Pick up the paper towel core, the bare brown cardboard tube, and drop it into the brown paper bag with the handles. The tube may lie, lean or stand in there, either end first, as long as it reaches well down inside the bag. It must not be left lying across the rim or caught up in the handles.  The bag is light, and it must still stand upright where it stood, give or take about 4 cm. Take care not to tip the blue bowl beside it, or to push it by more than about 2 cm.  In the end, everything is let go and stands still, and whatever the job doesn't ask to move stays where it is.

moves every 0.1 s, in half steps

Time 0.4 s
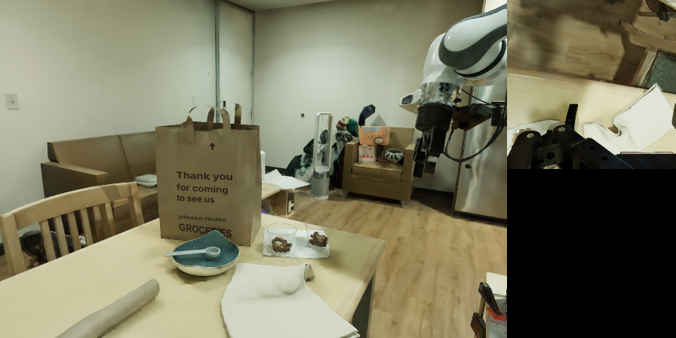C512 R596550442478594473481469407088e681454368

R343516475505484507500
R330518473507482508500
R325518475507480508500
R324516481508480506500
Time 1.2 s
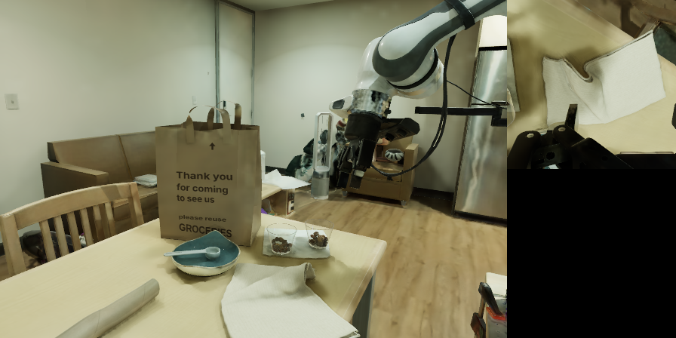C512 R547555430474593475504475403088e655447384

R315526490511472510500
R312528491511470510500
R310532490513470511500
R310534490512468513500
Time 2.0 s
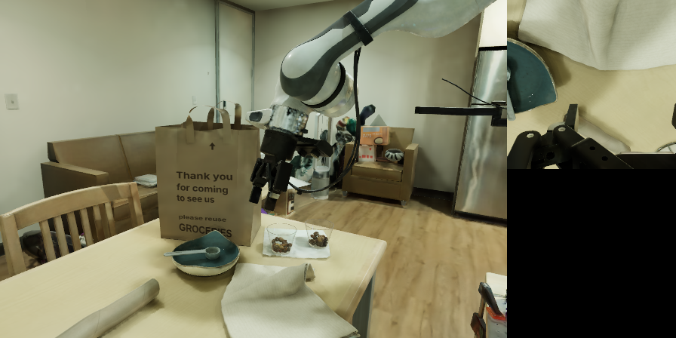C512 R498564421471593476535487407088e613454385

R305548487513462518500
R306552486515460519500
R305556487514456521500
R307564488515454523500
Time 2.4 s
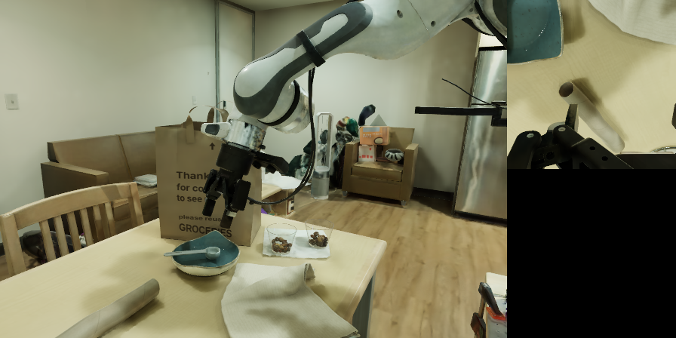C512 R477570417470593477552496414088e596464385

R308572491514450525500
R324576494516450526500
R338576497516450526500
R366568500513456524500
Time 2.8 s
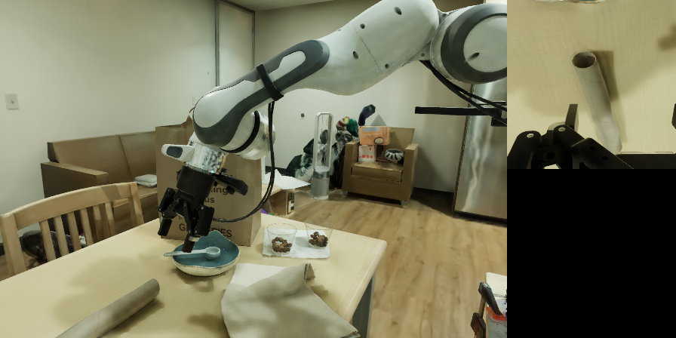C512 R453583413466591477573510432088e580482388

R389558503511460523500
R416540507508470520500
R433526509507476517500
R453508510504484513500
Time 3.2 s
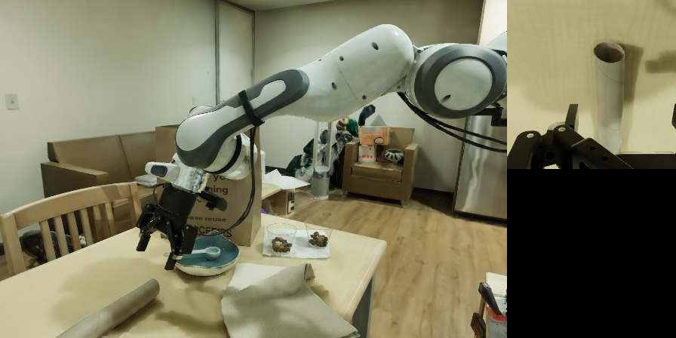C512 R444591412464590476581517444088e574494390

R464498509502490510500
R473492509501494507500
R478492509499496506500
R481492506
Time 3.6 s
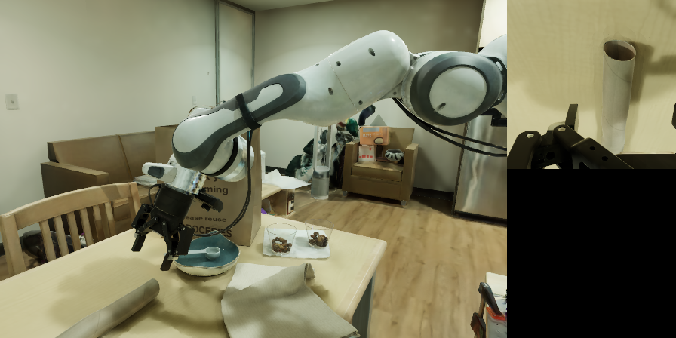C512 R441591412463590476582519446088e573496391

R484494505
R488496505
R494498504
hold
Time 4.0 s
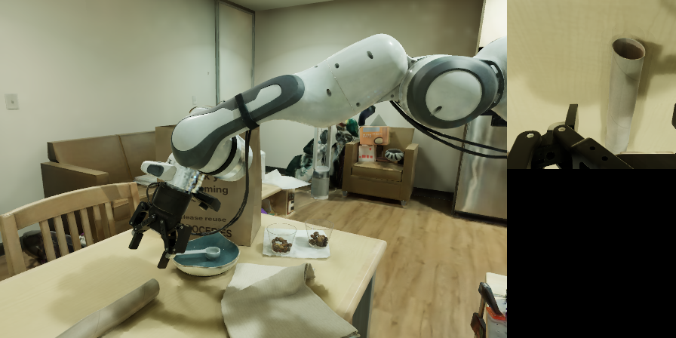C512 R440590414461589475582521447088e573498392

hold
R502500496
R503500495
R504500497
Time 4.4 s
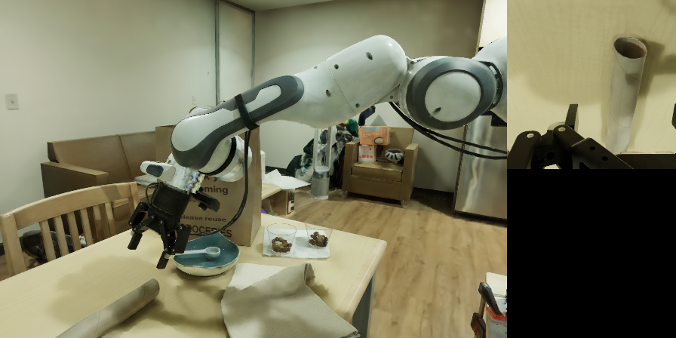C512 R439590413461589475582521447088e572498392

R504500497
hold
hold
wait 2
R496518496501498498491
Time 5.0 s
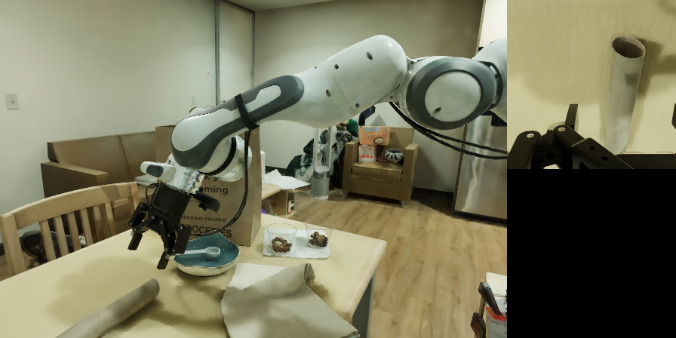C512 R440590413462589474582520447086e572499392

R489538490500494500491
R482570487502494501484
R477596484502492501491
R478600487502496501493
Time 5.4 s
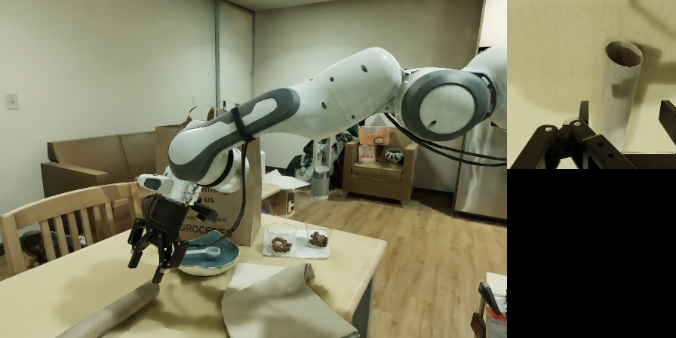C512 R439597411463589473584519449069e571503393

R475592492
R476564499
R476540504504500506500
R477518506503500508460
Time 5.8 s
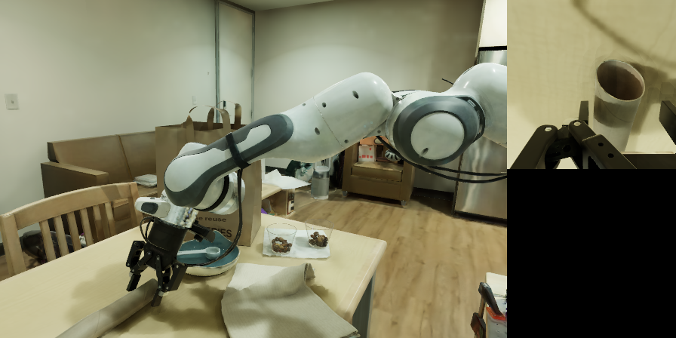C512 R439609408466589471585517451067e568512393

R480506508503502508460
R482500509504502506464
R485500508504502506474
R487502507504502506483
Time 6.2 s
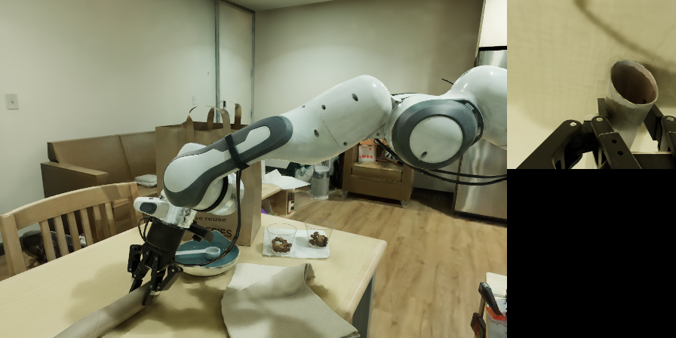C512 R437608409464589472585519451034e568514393

R490506506503502504492
R497516505
R500514504
R500512504
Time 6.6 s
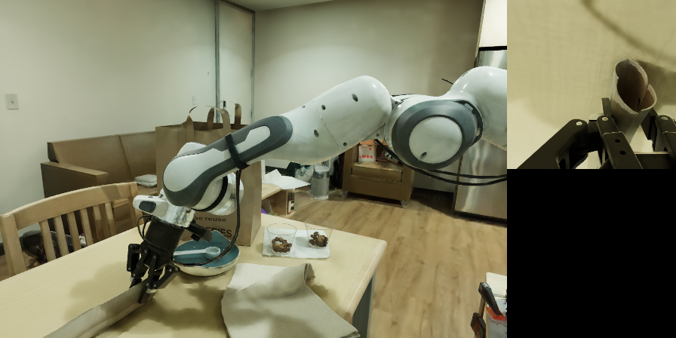C512 R436608409463588472584520450030e568514393

R500512504
R503512504
R503512504
R503512504
R505494503499504497500
R511478501496508496500
R518452500488522492500
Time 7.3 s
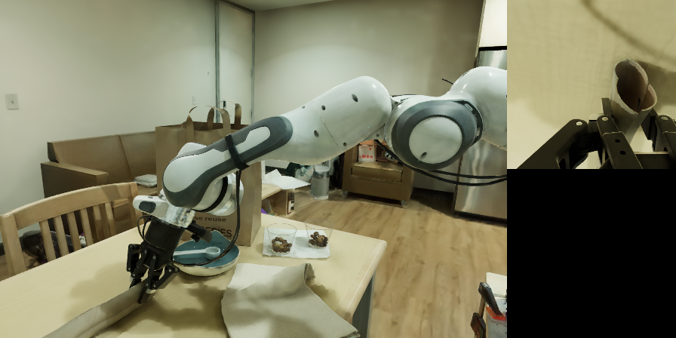C512 R436608409463588472584520449030e568513393

R526426497479534487500
R534402495470546483500
R543384490462554479500
R551378488460554478500
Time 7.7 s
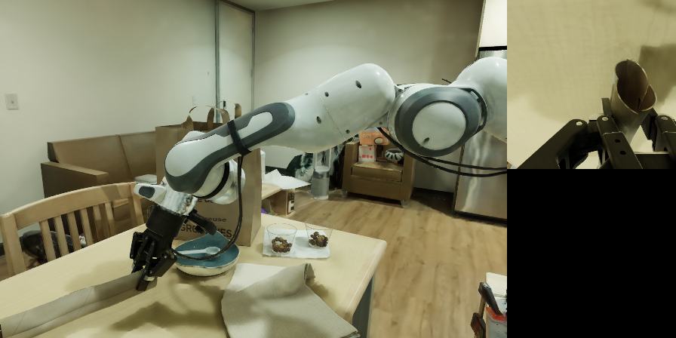C512 R436600410461587471572509431030e570508394

R561380486459550475500
R563394487465544476500
R561406486469538478500
R555426485473528482500
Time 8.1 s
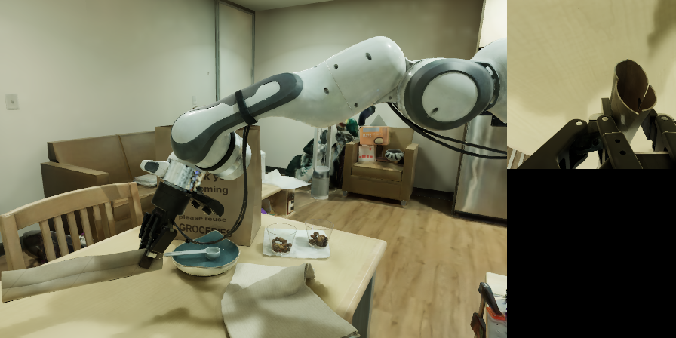C512 R440588410461586467556494417030e573498394

R550442485478520487500
R543456486483512489500
R538464486487508491500
R532468485488506492500
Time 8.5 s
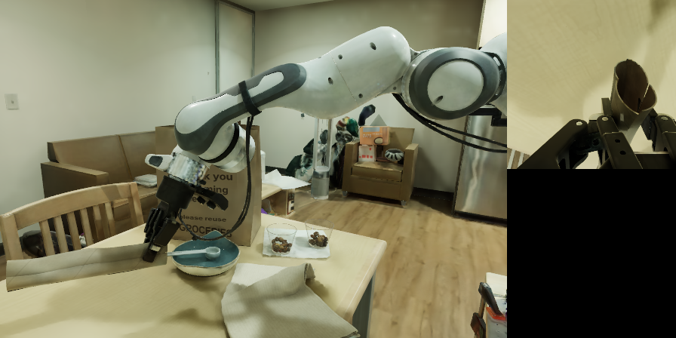C512 R442585410462586466551489415030e574495394

R530468486490504493500
R528468485489504495500
R527468487491504496500
R523468489493502496500
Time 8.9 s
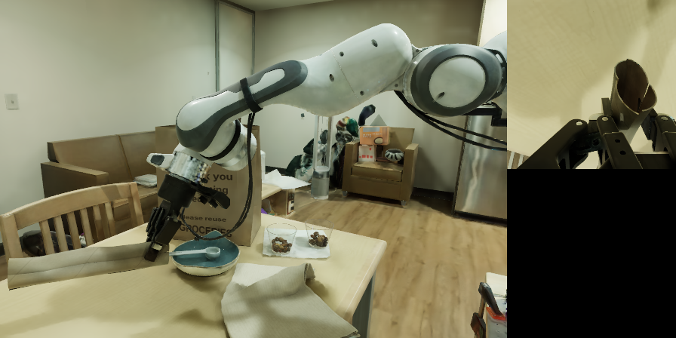C512 R443584409463585464550486415030e575493394

R520476492
R513486493
R507496495
R501506498
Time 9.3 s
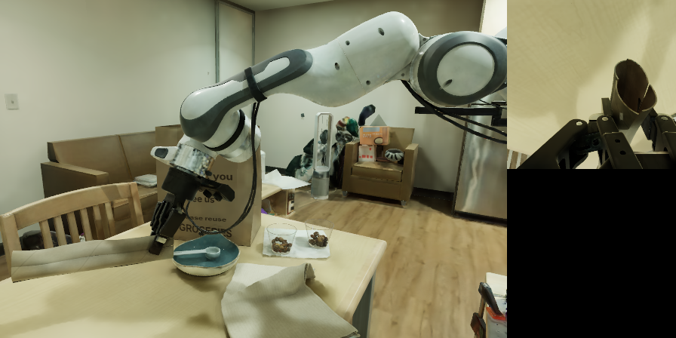C512 R446581408464585462549484415030e577489393

R496508500
R494506504
R491504504
R491502504
R491502504
R491502504
R491502504
R491502504
R497488505496508498500
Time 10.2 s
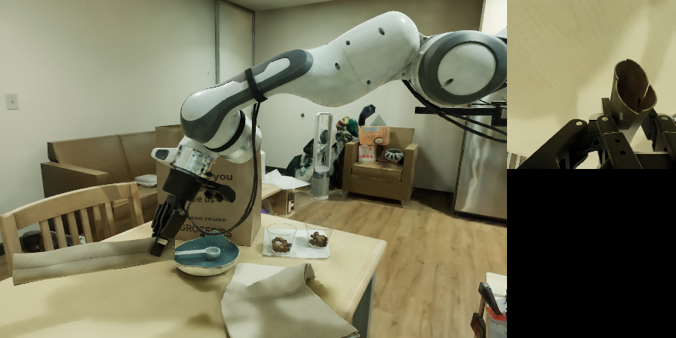C512 R446581408464585462549483415030e577489393

R504474506491516496500
R517446506481530488500
R530420506473542482500
R550394507465552476500
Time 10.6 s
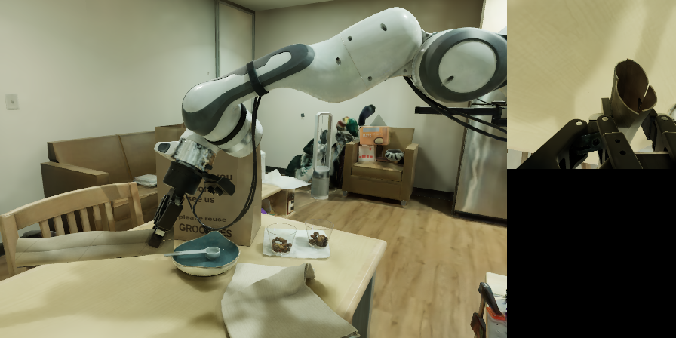C512 R446576410462584462535475410030e578487393

R571378506459556470500
R586374507454560468500
R595374507452562467500
R599382507450562466500
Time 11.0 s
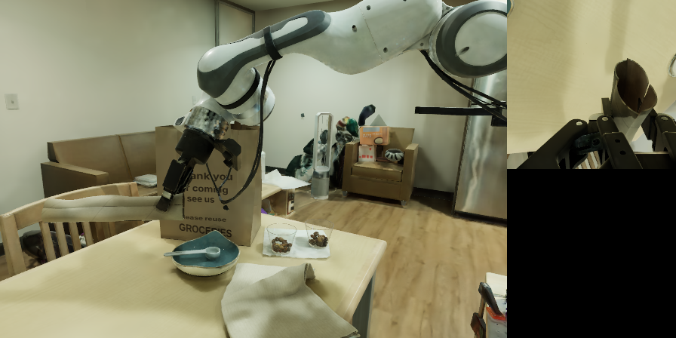C512 R452558414460581457502454411030e585477393

R602388506450562466500
R604394507450562466500
R603396509450562466500
R602400511450562466500
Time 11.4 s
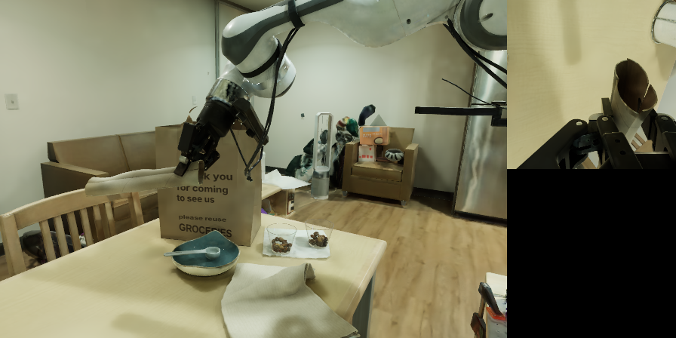C512 R462542419456577453467438429030e594467393

R604400512449562468500
R603404513447562467500
R603408513446562469500
R601410517446562469500
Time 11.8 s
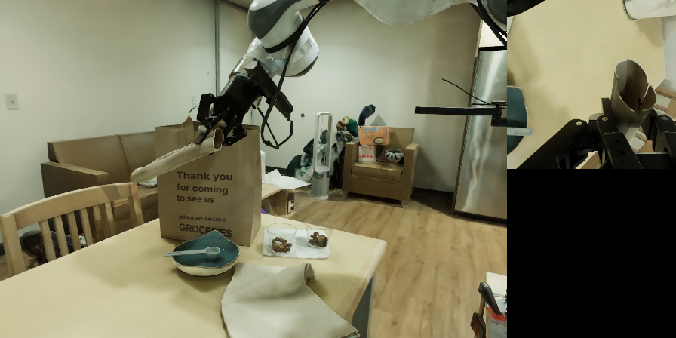C512 R472527425451572451439431460030e605460393

R601414517445562470500
R600416519443560471500
R601420522443560471500
R600422523442560473500
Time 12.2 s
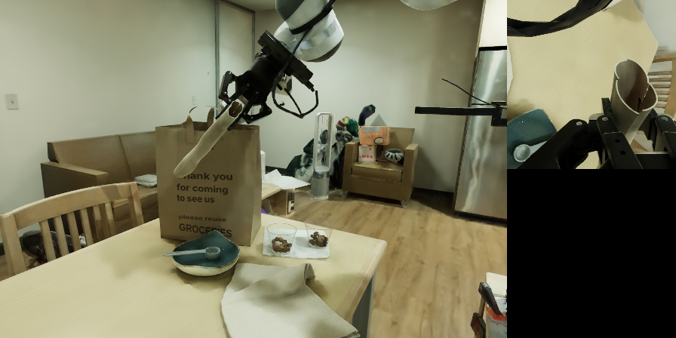C512 R483514432444566451424435500030e615454393

R597424524442560473500
R597428526441560475500
R595430525440558477500
R593434529438558480500
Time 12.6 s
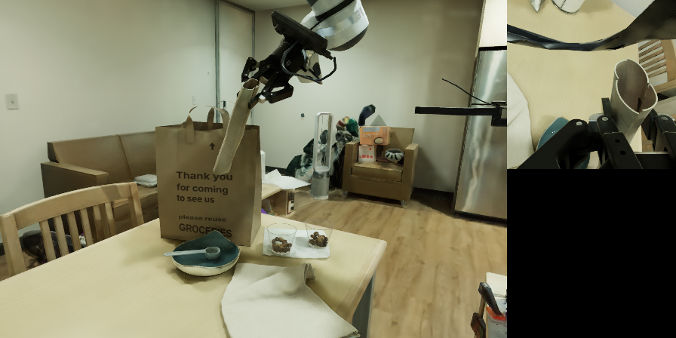C512 R493503441435560454424449540030e625450392

R592438530438558480500
R591442537436556481500
R588444539437556484500
R585448545436556486500
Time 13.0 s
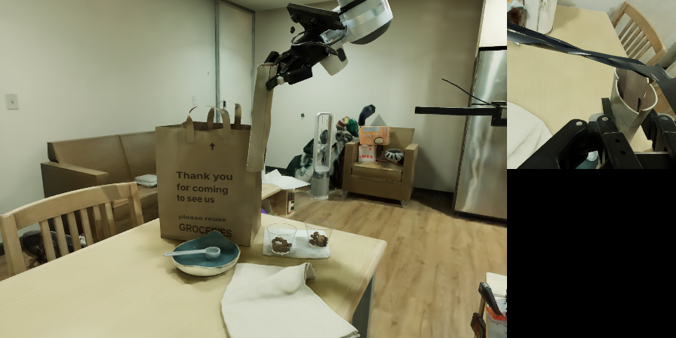C512 R504493451426553459438471573030e635448390

R584450547435556487500
R580454554434556489500
R578458559433556491500
R568466561438552494500
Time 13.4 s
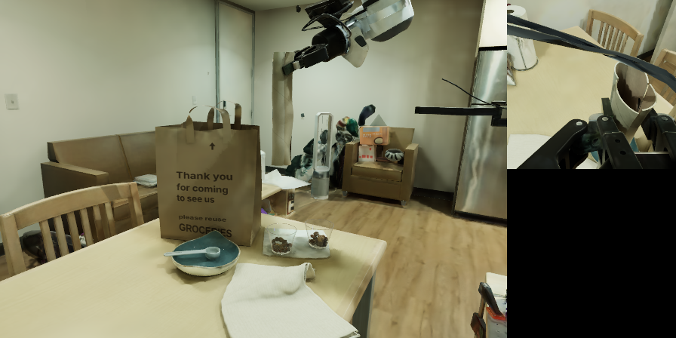C512 R515486463417545466461499592030e641447389

R562474560442548495500
R550484552450540497500
R542490546458534499500
R532494534467524499500
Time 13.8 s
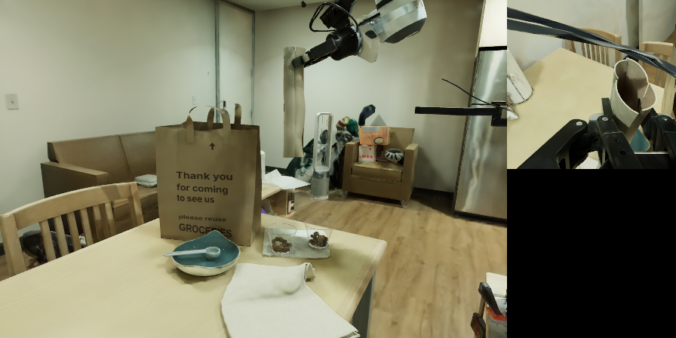C512 R522482473412539474481520596030e644447389

R524498523475518501500
R516500508482512500500
R510504498487506498500
R506506492492504498500
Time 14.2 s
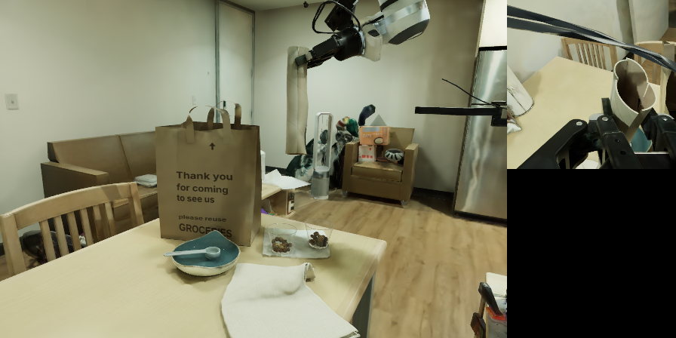C512 R524481477410537476486527595030e645447389

R504506491494502499500
R504506491494502499500
R503506490494502499500
R504504491
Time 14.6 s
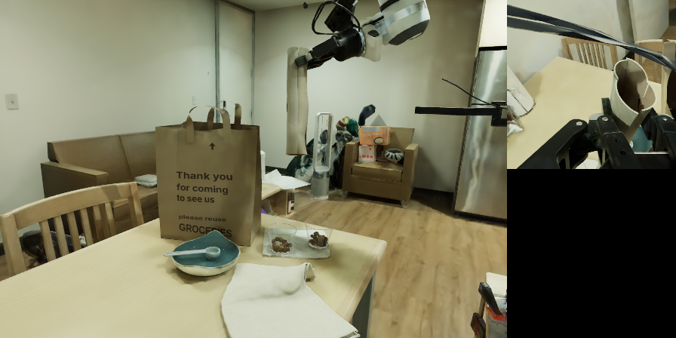C512 R524482476410537476487528595030e645447389

R504502491
R504498493
R503496495
R500496496
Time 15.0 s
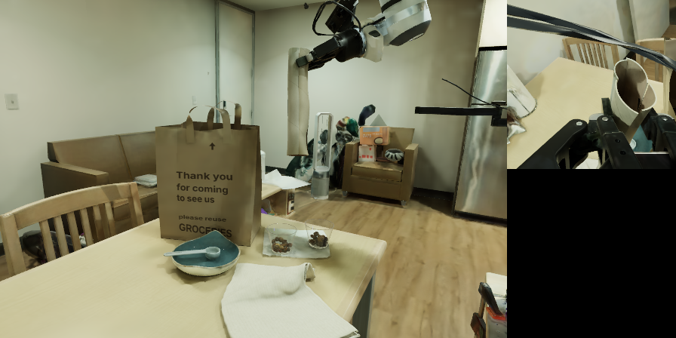C512 R525482475410537476487530595030e646447389

hold
hold
hold
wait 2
R496490509503502504500
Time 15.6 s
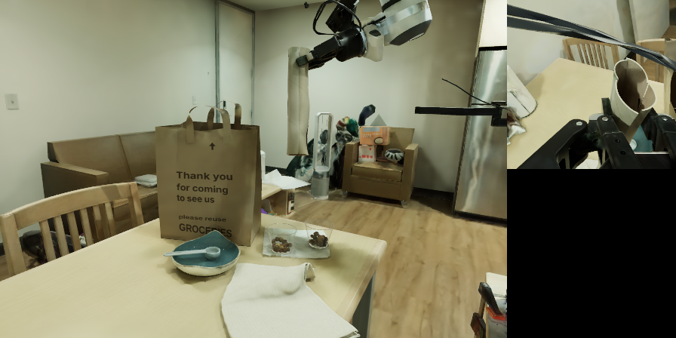C512 R525482475410537476487530595030e646447389

R491480513505502507500
R484460523512504513500
R477442533518504518500
R469422549527506527500
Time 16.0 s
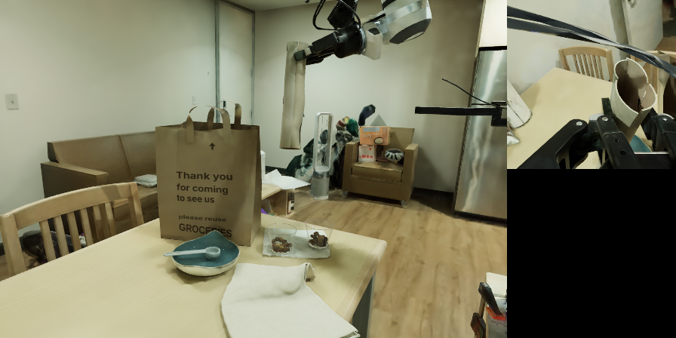C512 R523476478407531480488526596030e646447389

R462410562533508532500
R456416574538510537500
R450428582541512538500
R442462585543514539500
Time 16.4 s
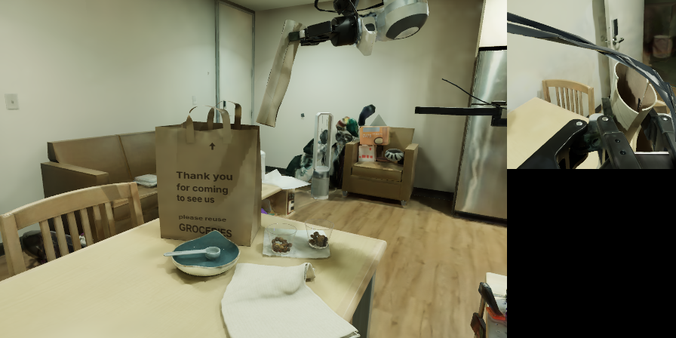C512 R519463486401513490491509599030e644447390

R437492585545514540500
R430538572537512530500
R428572560530508520500
R425592543522504509500
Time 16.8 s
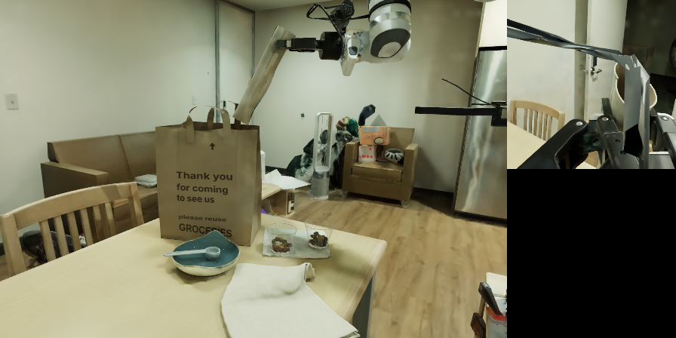C512 R512468495400498499499494600030e635449394

R426598528516500504500
R426598519513496502500
R428594513510494503500
R428594513510494503500
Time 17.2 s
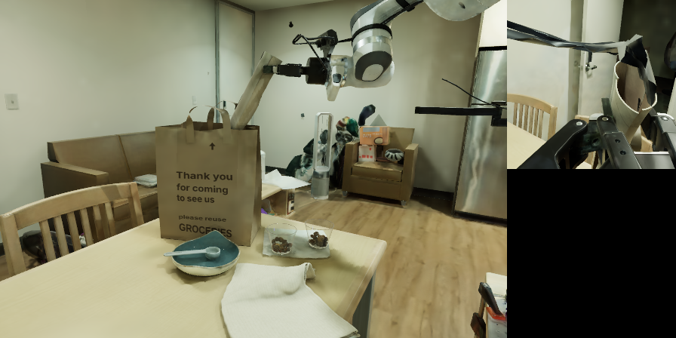C512 R504483498400498500500492600030e627451398

R428596515510494503500
R430588514511494501500
R434578516511494501500
R444556514510494503500
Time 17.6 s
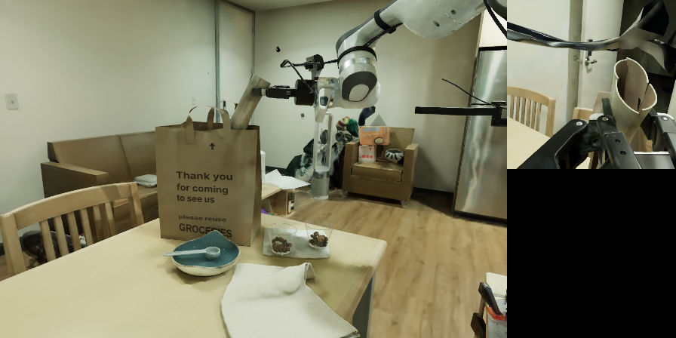C512 R496499499400498500501492600030e617456402

R453538512510494503500
R468518511510494503500
R476502508510494503500
R483492507509494504500
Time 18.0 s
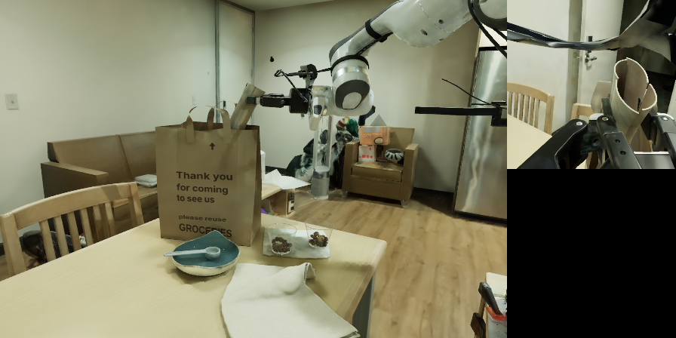C512 R493504500400499500500492600030e613458404

R485490504509494504500
R486490502507494504500
R484492501507494504500
R486496502507494504500
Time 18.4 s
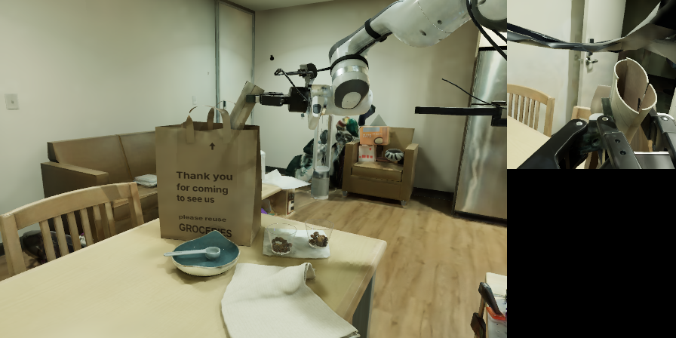C512 R492502500400497499499490599030e613459405

R489500504506496501500
R494502504
hold
hold
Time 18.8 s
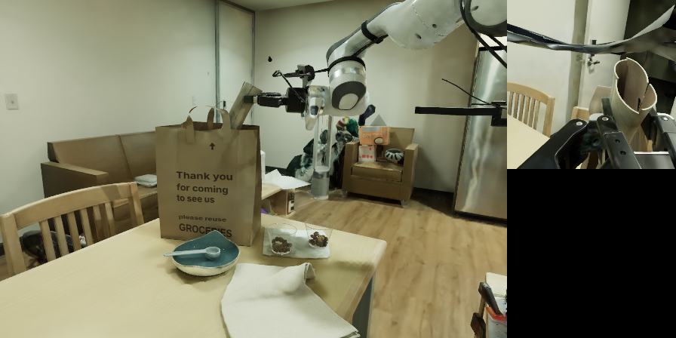C512 R491503500400497497498488599030e611460406

hold
R504498497
R504500497
R504500497
R504500497
R504500497
R504500497
R504500497
R504500497498500499530
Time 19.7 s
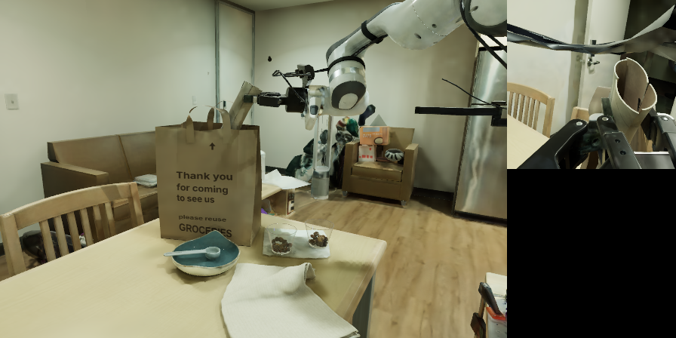C512 R490503501400497497498487599031e611460406

R504500497498500499530
R504500497498500499527
R504500497498500499518
R504500497498500499509
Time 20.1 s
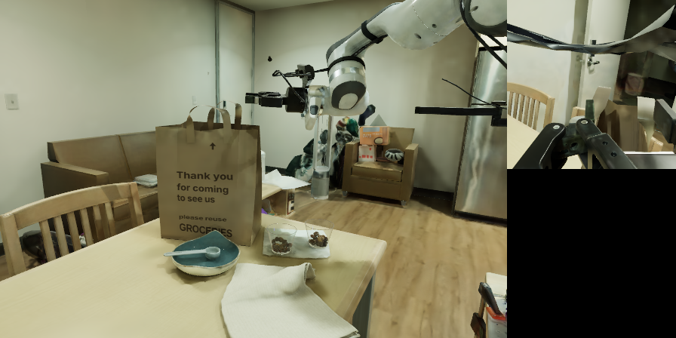C512 R490503501400497497498487599060e611460406

R504500497
R504500497
R502500496
hold
